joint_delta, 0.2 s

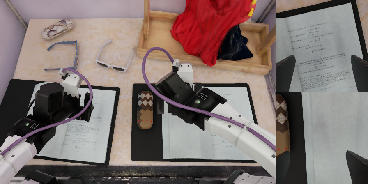R joints 42 82 64 -46 24 38, 270 -129 146, 56 -3 -83, -3 -100 2, 87. L joints -18 61 36 -15 0 0, 287 212 125, 72 -24 -65, -32 -95 0, 86. Camera 3 -17 841, 41 3 -91, 1 -100 -3

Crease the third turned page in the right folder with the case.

R494489497491482485501 L500501498499501500501
